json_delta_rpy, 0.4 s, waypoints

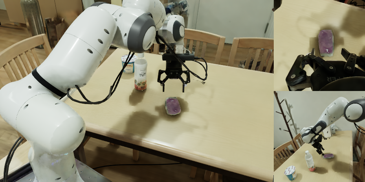R 635 -52 62, -42 -27 -86, -53 85 -1, 87. Camera -225 -425 732, 67 45 -58, 56 -83 0

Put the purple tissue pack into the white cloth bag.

{"arm": {"position": {"x": -12.2, "y": -5.6, "z": -43.8}, "rotation": {"roll": 0.2, "pitch": 0.1, "yaw": 1.3}, "grip": 1.00}}
